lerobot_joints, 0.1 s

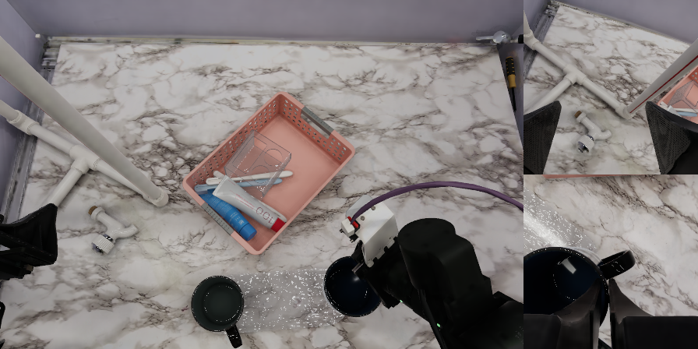R joints 31 59 53 -45 -5 -13, 217 -163 167, 47 40 -78, 70 -71 6, 8. L joints 16 32 41 -20 13 -14, 255 335 272, 98 6 -20, 11 -96 27, 86. Camera 148 0 756, 34 1 -94, 2 -100 0
{"right_j1.pos": 30.6, "right_j2.pos": 59.4, "right_j3.pos": 53.0, "right_j4.pos": -45.4, "right_j5.pos": -5.0, "right_j6.pos": -12.6, "right_grip.pos": 9, "left_j1.pos": 16.5, "left_j2.pos": 32.3, "left_j3.pos": 40.7, "left_j4.pos": -19.5, "left_j5.pos": 13.0, "left_j6.pos": -13.9, "left_grip.pos": 100}

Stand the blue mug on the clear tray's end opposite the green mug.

{"right_j1.pos": 31.1, "right_j2.pos": 56.6, "right_j3.pos": 43.5, "right_j4.pos": -34.6, "right_j5.pos": -9.6, "right_j6.pos": -14.2, "right_grip.pos": 0, "left_j1.pos": 16.5, "left_j2.pos": 32.3, "left_j3.pos": 40.7, "left_j4.pos": -19.5, "left_j5.pos": 13.0, "left_j6.pos": -13.9, "left_grip.pos": 100}
